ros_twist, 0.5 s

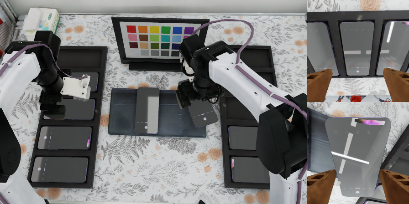R 368 -117 77, 3 0 -100, 33 -94 1, 75. L 357 296 92, 0 -1 -100, -100 0 0, 88. Camera -6 -3 863, 42 3 -91, 2 -100 -2

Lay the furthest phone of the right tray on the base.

right_twist: {linear: {x: -0.006, y: 0.069, z: -0.028}, angular: {x: 0.02, y: 0.03, z: -0.41}}
right_gripper: {position: 0.062}
left_twist: {linear: {x: 0.000, y: 0.000, z: 0.000}, angular: {x: 0.00, y: 0.00, z: 0.00}}
left_gripper: {position: 0.088}
